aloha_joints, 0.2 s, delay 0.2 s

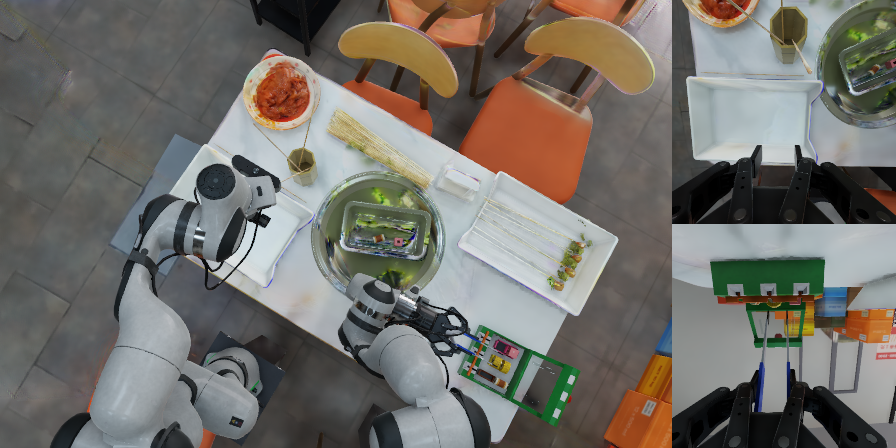R joints 30 40 13 -117 -59 67 -16, 416 -226 155, 8 -100 3, 100 8 1, 40. L joints 6 -21 14 -140 6 119 15, 400 431 279, -1 0 -100, 0 -100 0, 45. Camera 352 144 1475, 12 8 -99, 52 -85 0
[0.100, -0.364, 0.237, -2.442, 0.111, 2.069, 0.264, 0.51, 0.524, 0.694, 0.219, -2.038, -1.038, 1.178, -0.284, 0.45]

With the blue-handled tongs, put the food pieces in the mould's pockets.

[0.100, -0.364, 0.237, -2.442, 0.111, 2.069, 0.264, 0.51, 0.474, 0.316, 0.319, -2.086, -1.009, 1.318, -0.686, 0.45]
